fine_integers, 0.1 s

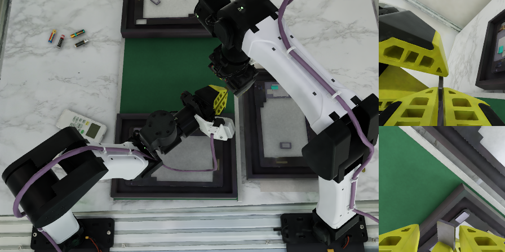R 321 -83 162, 0 0 -100, -78 -62 0, 35. L 302 -68 153, 63 -78 -3, -39 -29 -88, 3. Camera -1 -2 856, 30 2 -95, -2 -100 -3
32110,-8281,16188,-28263,13700,24,3501,30164,-6753,15301,-12103,17944,-21024,292

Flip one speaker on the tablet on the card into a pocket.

32108,-8282,16184,-28265,13700,25,3592,30047,-6766,15200,-6816,18392,-18151,0
